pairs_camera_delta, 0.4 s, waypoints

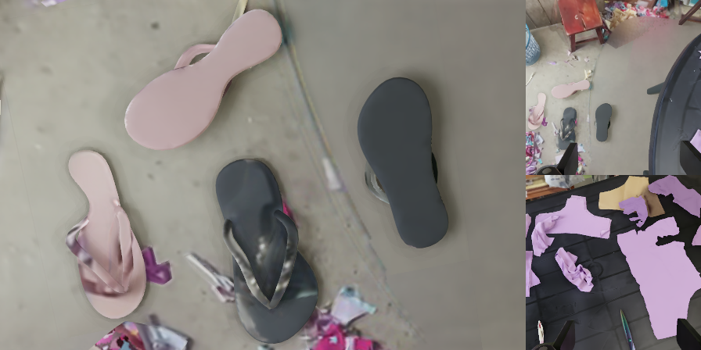R 1145 115 81, -10 -61 79, 99 0 12, 88. L 282 71 116, -13 -41 90, 92 -40 -5, 88. Camera 368, 11 13 -99

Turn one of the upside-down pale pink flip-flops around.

L: position x=-107 y=-34 z=+129 rotation rx=-6.0 ry=+8.2 rz=-22.1
